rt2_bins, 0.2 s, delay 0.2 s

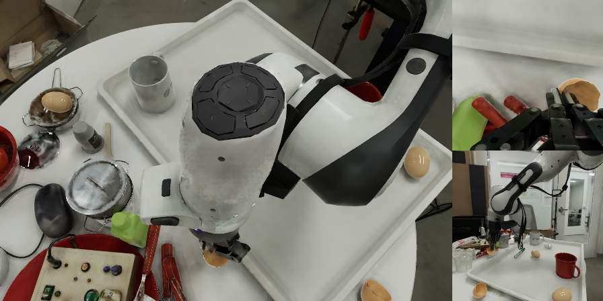R 797 52 66, 16 2 -99, -12 99 0, 5. Camera 841 148 596, -30 -34 -89, -74 67 0

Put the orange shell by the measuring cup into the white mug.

0 113 85 136 129 133 124 254
